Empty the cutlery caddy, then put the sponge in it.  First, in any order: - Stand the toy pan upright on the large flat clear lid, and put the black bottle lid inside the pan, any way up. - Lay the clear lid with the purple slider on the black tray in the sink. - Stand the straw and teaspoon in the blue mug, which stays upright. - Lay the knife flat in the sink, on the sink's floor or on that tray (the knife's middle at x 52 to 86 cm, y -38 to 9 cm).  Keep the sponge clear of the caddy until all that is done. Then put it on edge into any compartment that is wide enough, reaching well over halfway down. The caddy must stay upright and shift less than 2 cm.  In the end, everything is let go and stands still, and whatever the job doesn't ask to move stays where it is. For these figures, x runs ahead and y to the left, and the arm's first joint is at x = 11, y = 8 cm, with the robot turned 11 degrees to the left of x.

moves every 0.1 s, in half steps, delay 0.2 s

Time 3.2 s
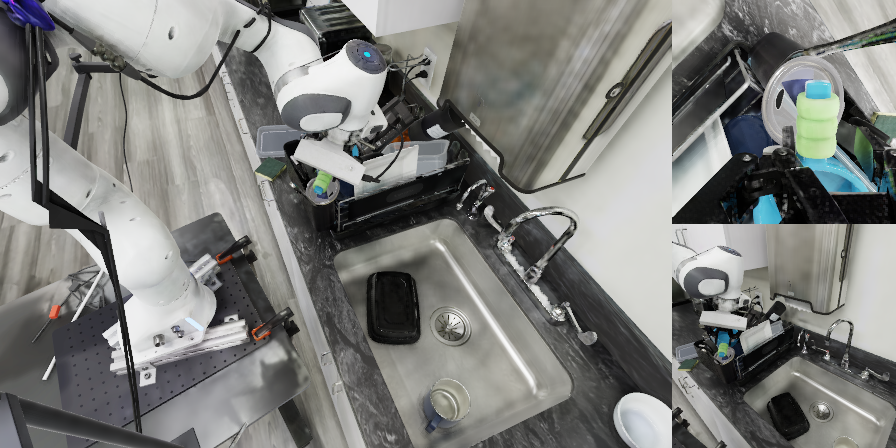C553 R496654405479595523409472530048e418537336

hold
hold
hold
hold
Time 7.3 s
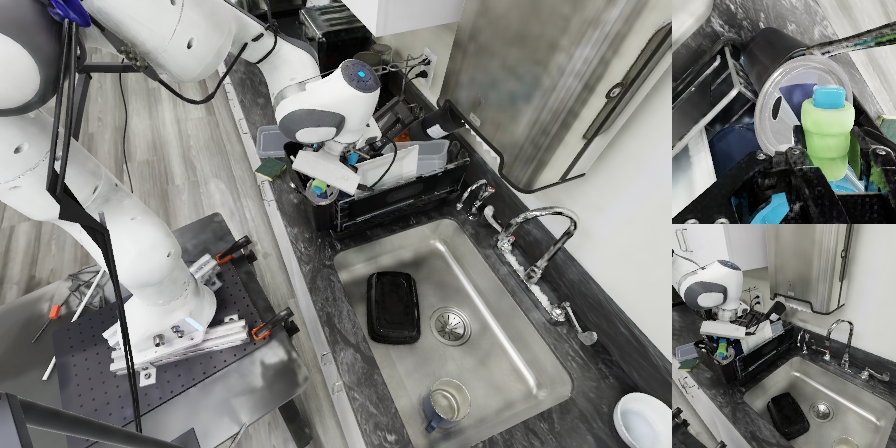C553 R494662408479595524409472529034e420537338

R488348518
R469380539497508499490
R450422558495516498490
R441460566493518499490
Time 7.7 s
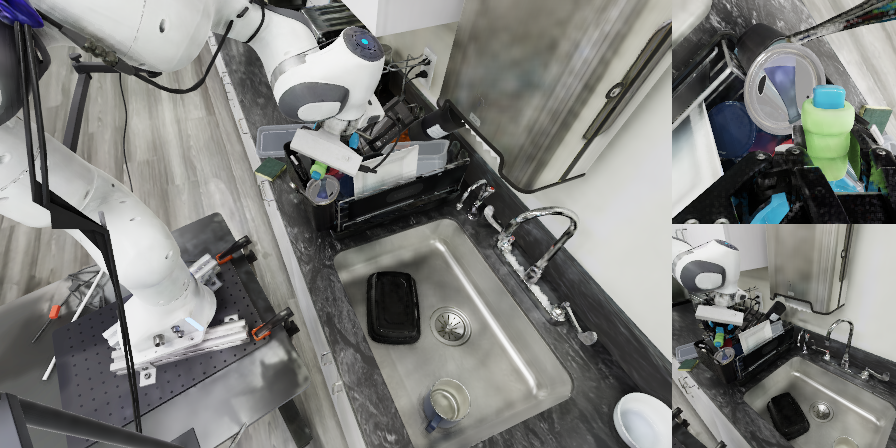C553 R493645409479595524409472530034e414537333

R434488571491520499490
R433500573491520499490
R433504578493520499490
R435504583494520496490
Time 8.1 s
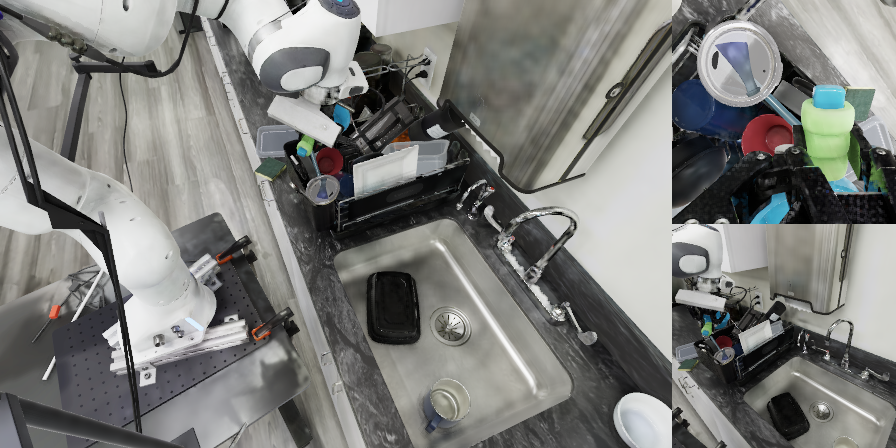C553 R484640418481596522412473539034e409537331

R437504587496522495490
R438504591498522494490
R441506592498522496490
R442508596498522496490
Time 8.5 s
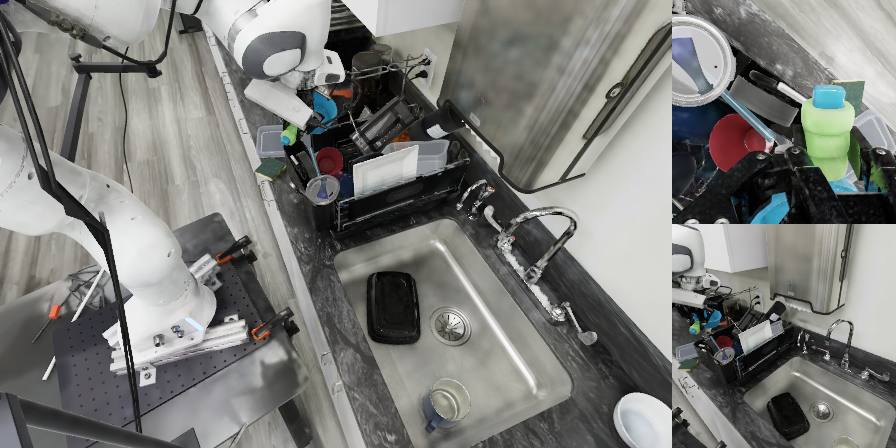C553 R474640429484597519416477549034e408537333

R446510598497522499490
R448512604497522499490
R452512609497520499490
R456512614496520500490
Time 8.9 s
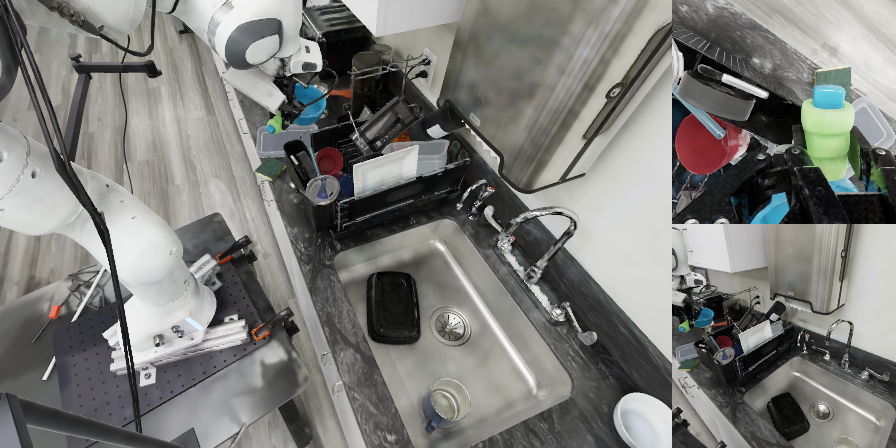C553 R465641439488598517421480558034e408537336

R460514616496520500490
R462514618495520498490
R463516619495520498490
R464516621495520498490
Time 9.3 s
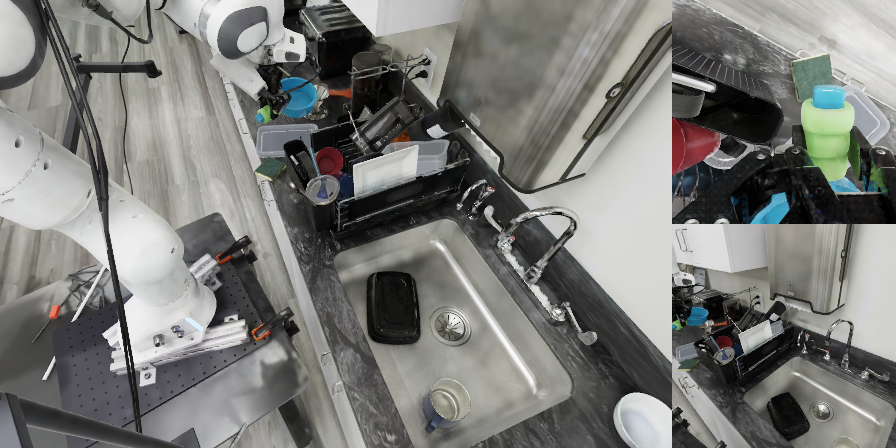C553 R458642451490598516427482566034e410537342

R463516624496520500490
R465516623496520500490
R463520624496520500490
R463522624496520500490
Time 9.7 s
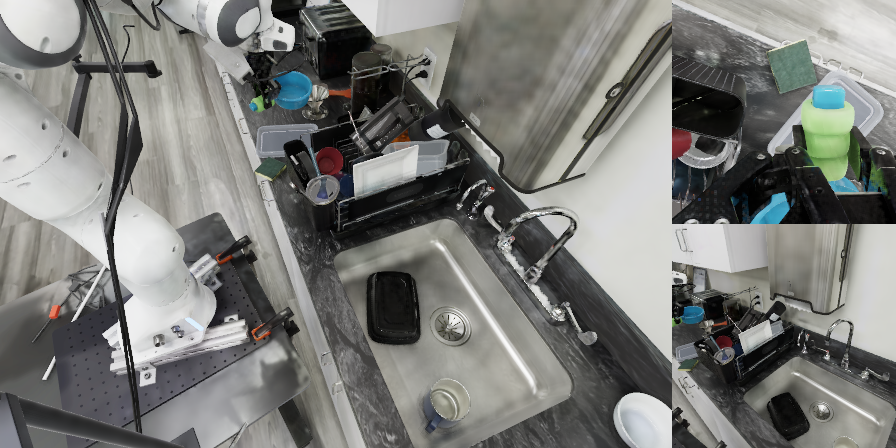C553 R452643465493599513434486573034e415538352

R460526623496520500490
R460538618494522500490
R462552611493524499490
R462560607491524499490
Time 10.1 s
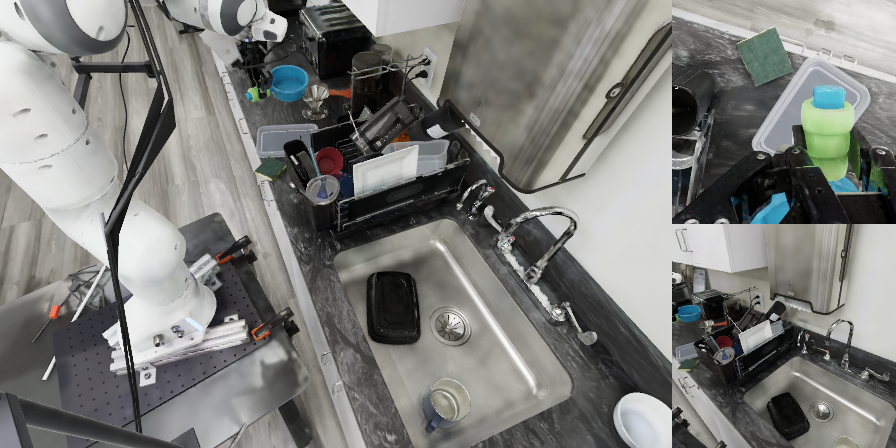C553 R448645478495599511441488580034e420540362

R468578589491524499490
R473590576491526499490
R477598564491524499490
R485604552493524499490
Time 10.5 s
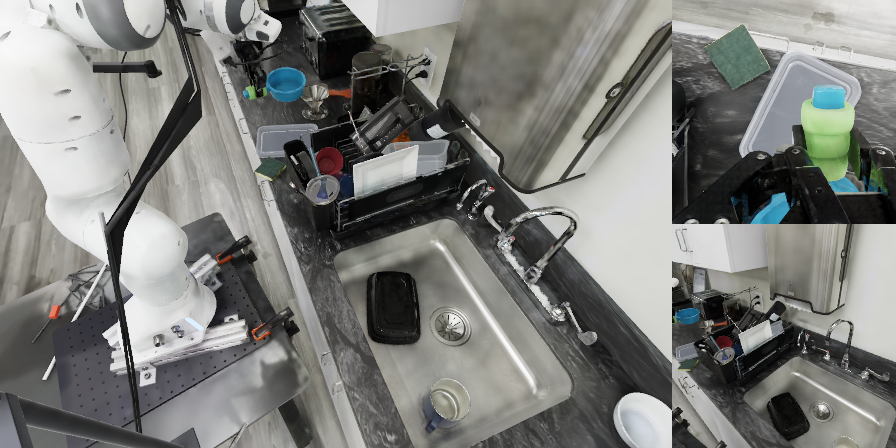C553 R444654488497600507452493587034e424545373

R488608544495522498490
R491608536497520497490
R491610530497520497490
R492608527497520497490
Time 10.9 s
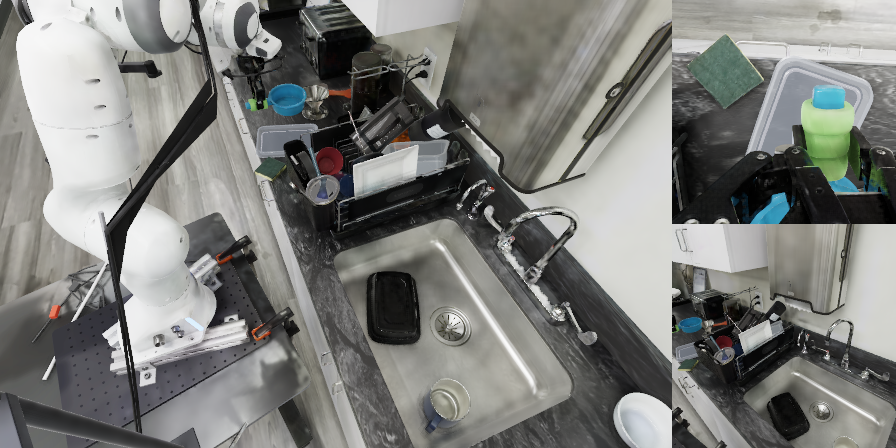C553 R443668491498600502462497592034e428551382

R491600525497518497490
R491580525498514496490
R492568527498508496490
R491558525
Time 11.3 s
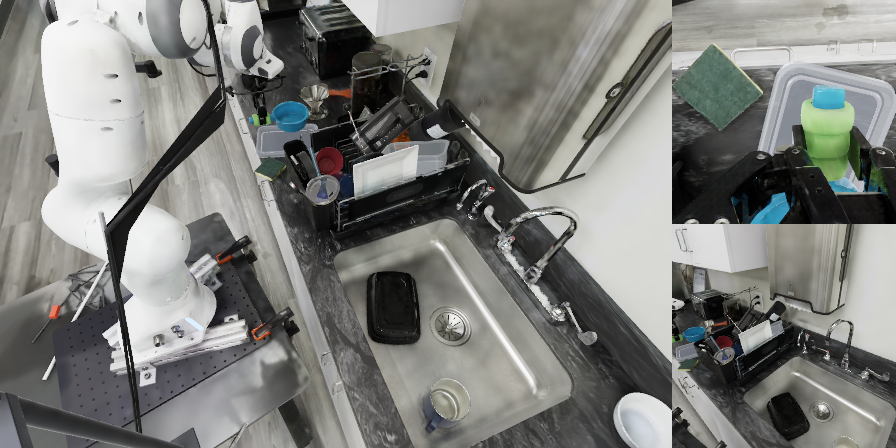C553 R443682491498600500470500596034e429556389

R491554525
R490550524
R490546524
R491540521
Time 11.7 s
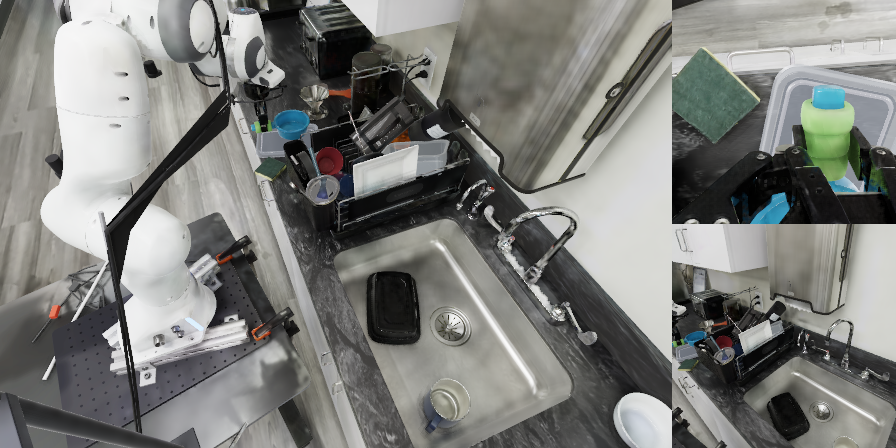C553 R443689492498600499472501596034e430559393

R491538521
R491536521
R491536521
R491532519
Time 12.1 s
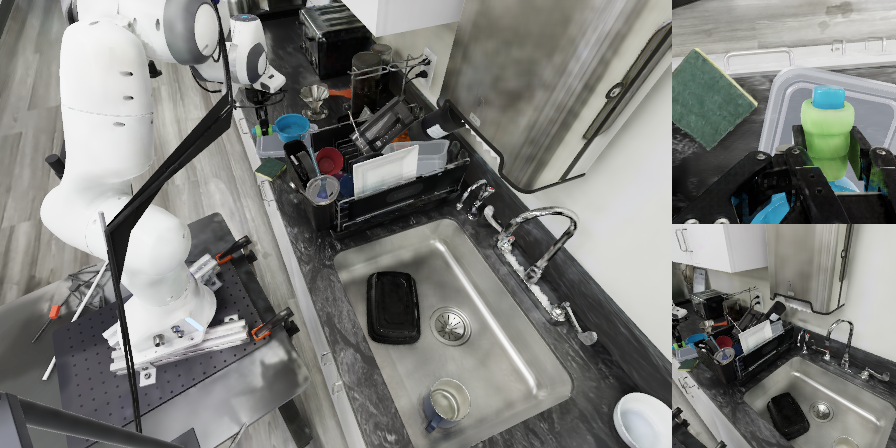C553 R443692492498600499472501596034e431560394

R491528519
R491522519
R491518519
R491518519
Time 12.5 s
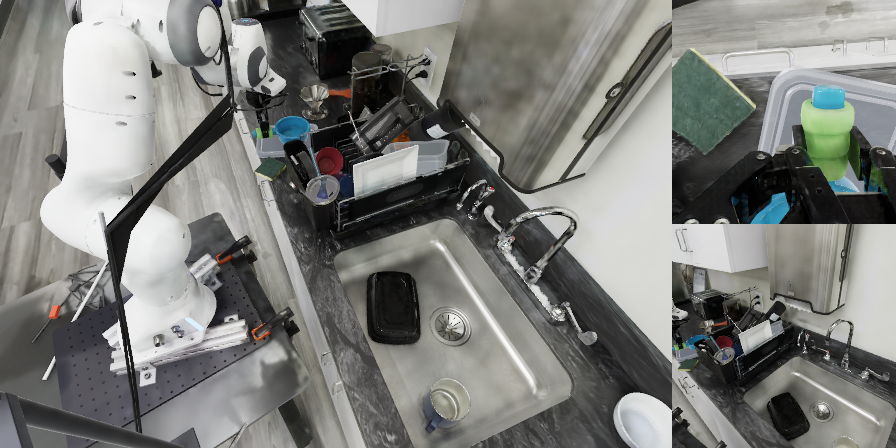C553 R443694492498600499472501596034e431561395

R491518519
R492516516
R494512511
R499506507
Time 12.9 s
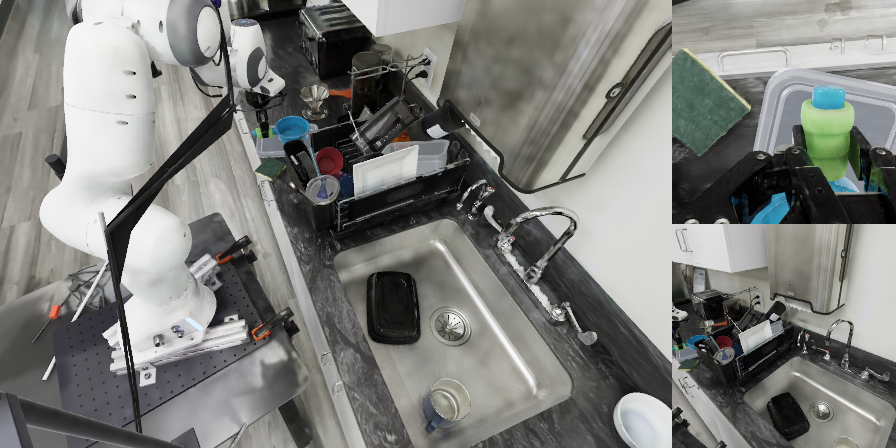C553 R442695494499600499472500596034e430562396

hold
R504498498
R503496497
R500498496
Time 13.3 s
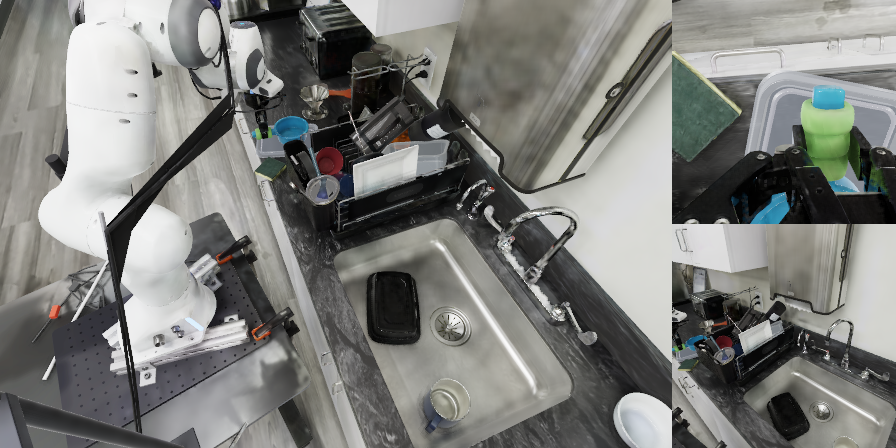C553 R441696495500600500472500596034e430564397

R498498496
R498498496
R498498496
R498498496
R498498496
R498498496
R498498496500500500526
R498498496500500500526
R498498496500500500526
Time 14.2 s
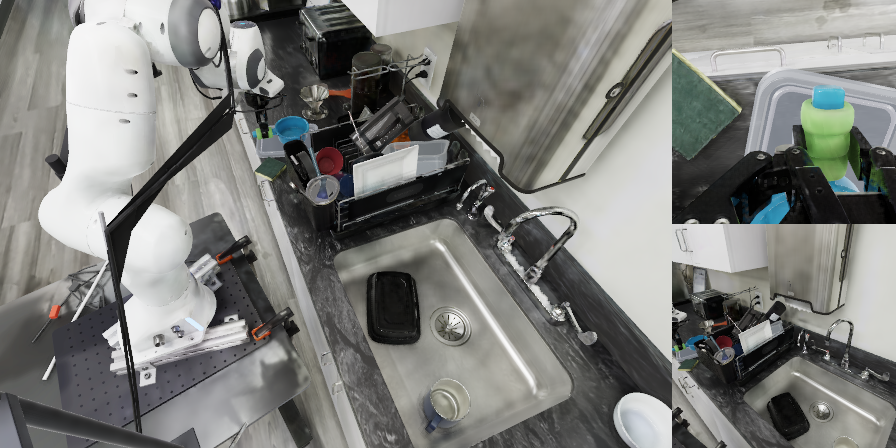C553 R442696495500600500472500596034e430564397

R498498496500500500519
R498498496500500500510
R498498496
R498498496
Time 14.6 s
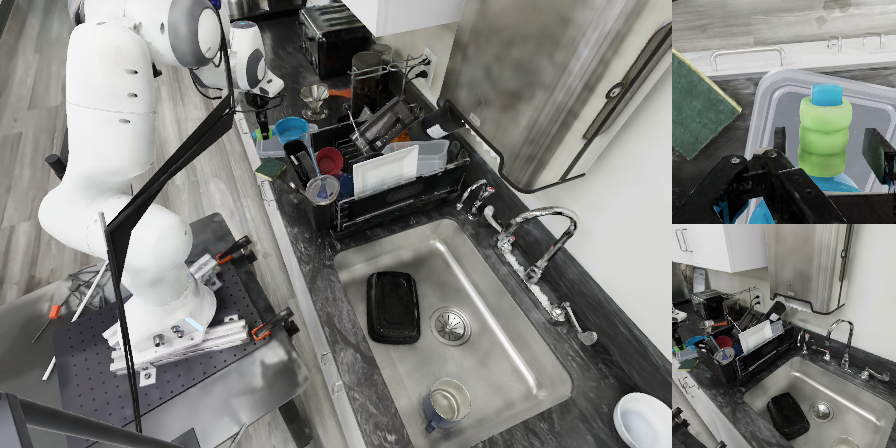C553 R442696495500600500472500596060e430563397

R498498496
hold
hold
hold
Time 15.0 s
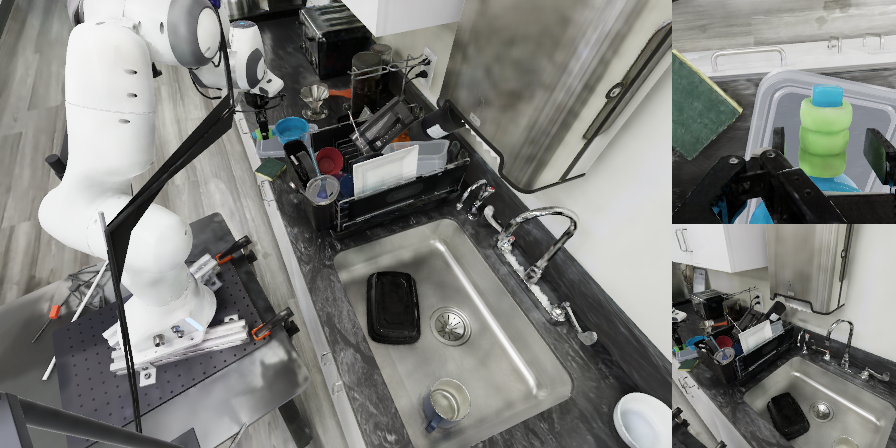C553 R441696494500600499472500596060e430563397

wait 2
R503456497
R504412494
R510392478498508496500
R514390460495516493500
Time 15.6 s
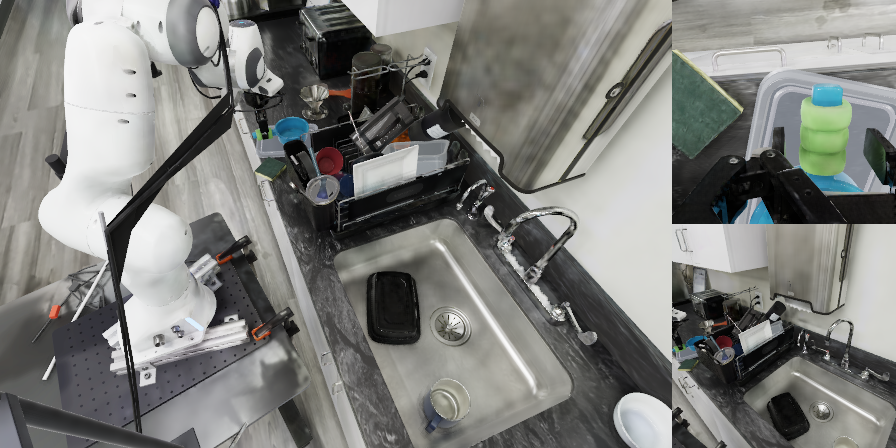C553 R442692495500600501472499596060e429561395

R518408438492528486500
R524426423492538482500
R529438414491542478500
R530444410490544476500
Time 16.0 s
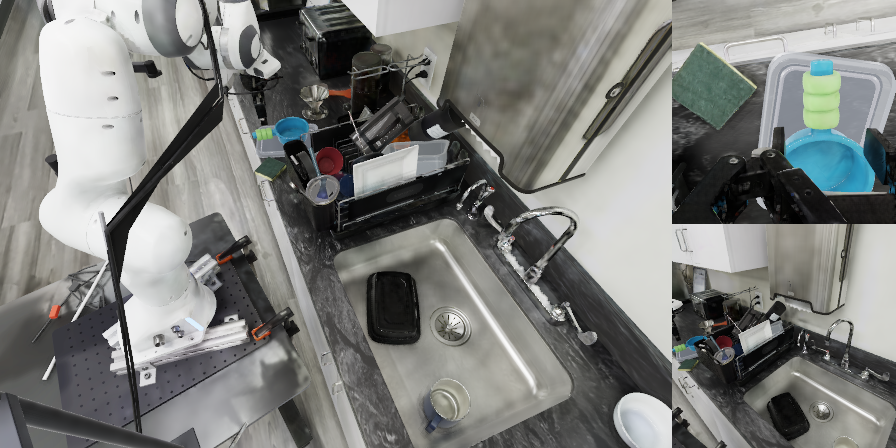C553 R445677491506600501484500599060e426554387

R530444410490544476500
R530442410490544476500
R530442412490546476500
R531440413492546475500
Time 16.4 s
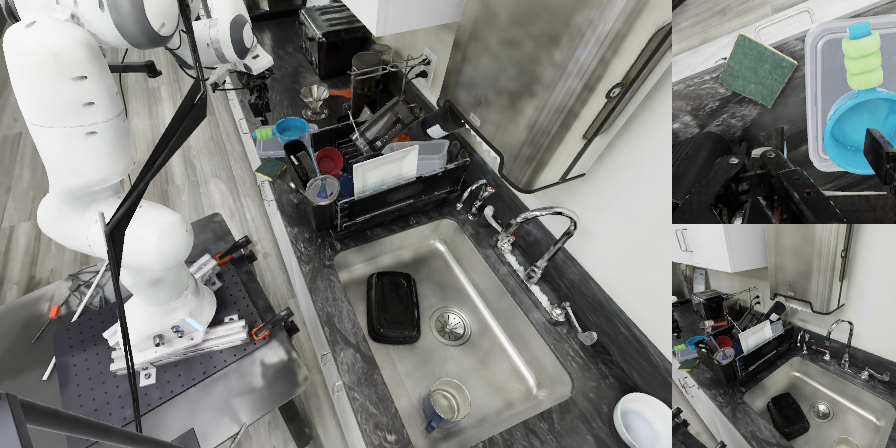C553 R450670479518598495506504600060e422547379

R532440415492544475500
R530440416492544475500
R530440416492544475500
R528440417492544475500
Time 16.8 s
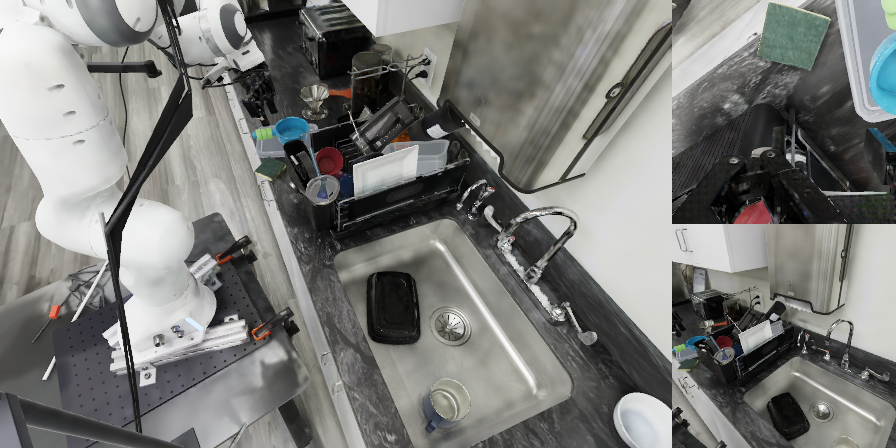C553 R457661466529595486533504594060e419543370

R531442418492546475500
R531444418492546475500
R533454419492548475500
R533464419494548474500
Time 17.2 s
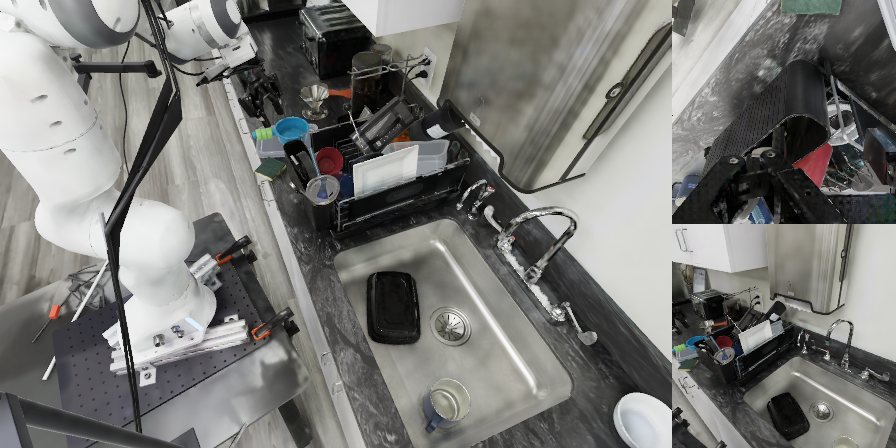C553 R461654455536590477552501586060e418541365

R537480422494548474500
R536492424492548475500
R525496446492534482500
R523504456493530483500
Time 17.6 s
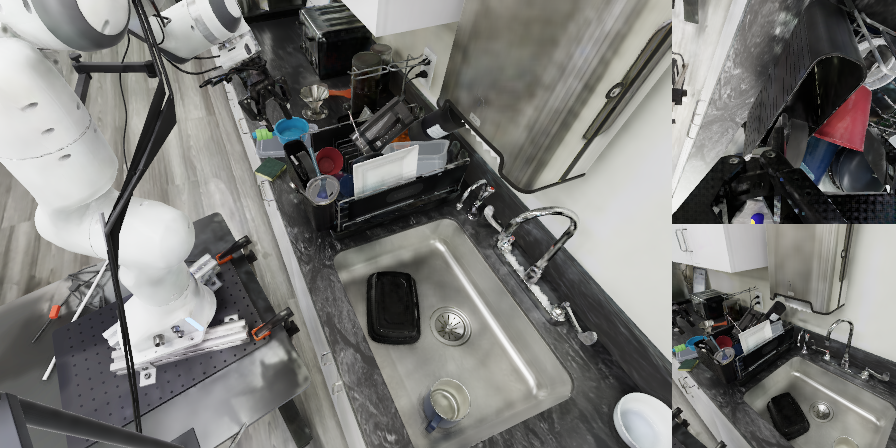C553 R468651443541584465571494570060e417540362

R521510463494528485500
R522514465493526488500
R521516472494522490500
R519516479492520492500
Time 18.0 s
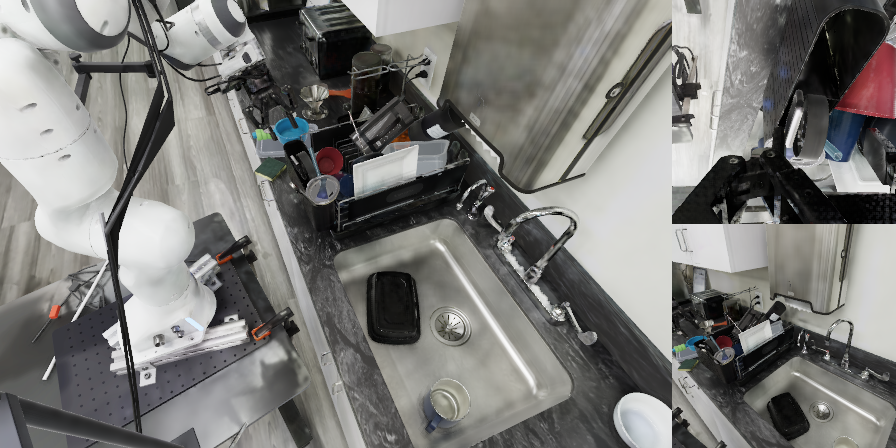C553 R471652436542580458580488559060e418540362

R517514484493516494500
R514512488493514494500
R513512490493512494500
R513512490494512496500
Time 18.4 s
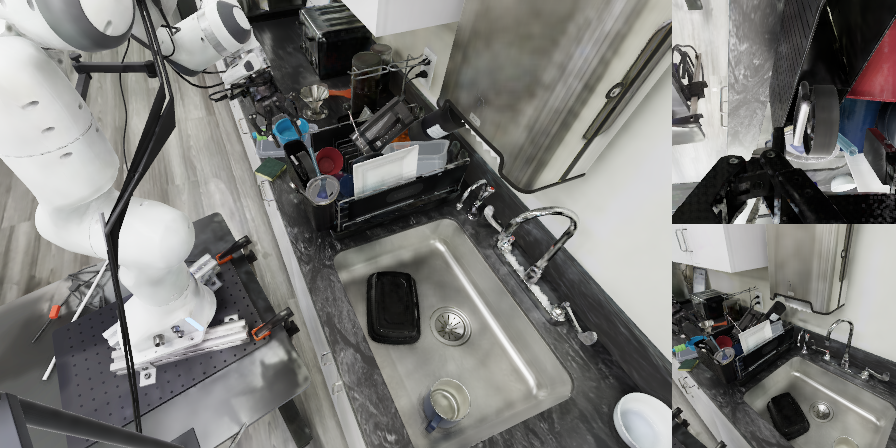C553 R473654433542578454584485552060e419540363

R513512490492512497500
R512508493493510499500
R510504498493508499500
R507500501494504500500
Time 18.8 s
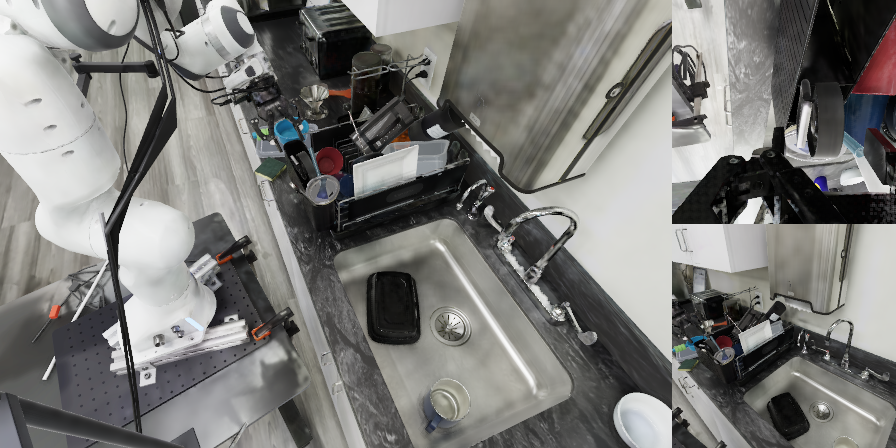C553 R475656431542577452586483548060e419541364

R504498505494502500500
R504498505494502500500
R504498505494502500500
R503498507
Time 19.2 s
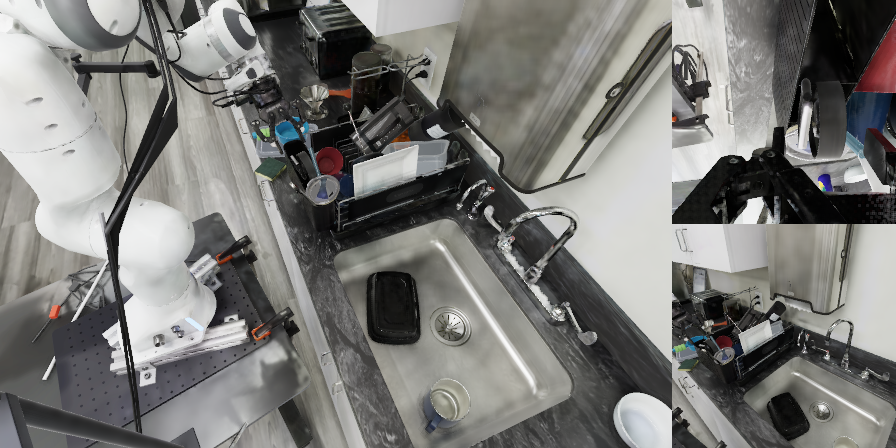C553 R475657430542577451587483547060e420541365

R502498510
R501500508
R498500505
hold
